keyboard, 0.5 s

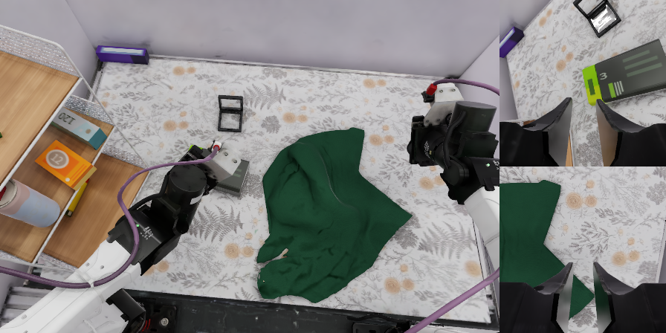R 384 652 327, 6 70 71, 99 -15 5, 21. L -106 651 281, 18 46 87, 75 51 -42, 28. Camera 854, 2 92 39, 100 -2 0

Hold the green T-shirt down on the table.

R> x1 L> d21 f28 s15 k7 e16 j11 x1
